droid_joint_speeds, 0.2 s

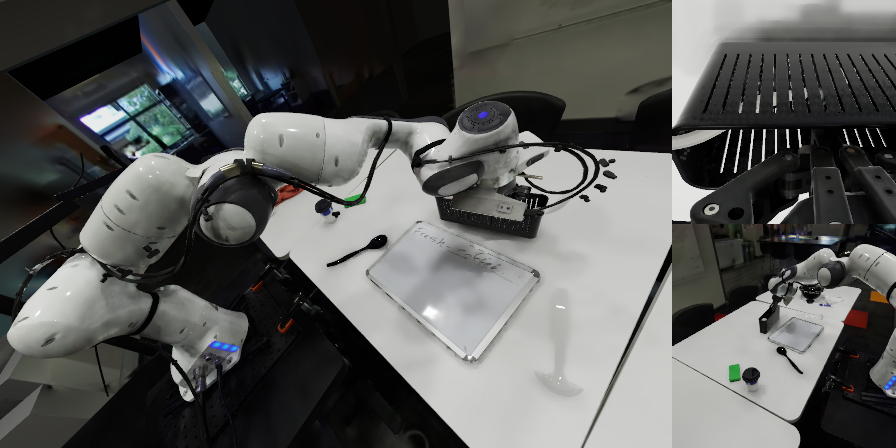R joints -28 72 -2 -55 23 145 -51, 763 -381 97, 40 3 -92, -7 100 0, 3. Camera 250 -541 610, 30 72 -63, 66 -63 -41

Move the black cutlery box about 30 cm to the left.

[0.16, -0.40, 0.01, -0.58, 0.03, 0.21, 0.07, 1.00]
